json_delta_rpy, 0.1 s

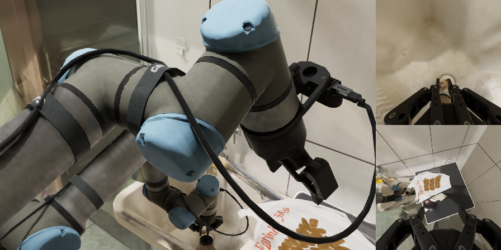R 370 -282 771, 49 1 -87, 1 -100 0, 87. L 625 309 32, 15 25 -95, 90 -45 2, 23. Camera -40 -605 1163, 47 72 -51, 84 -54 0

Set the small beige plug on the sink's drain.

{"right": {"grip": 1.00}, "left": {"rotation": {"roll": 0.0, "pitch": 0.2, "yaw": 0.2}, "grip": 0.09}}
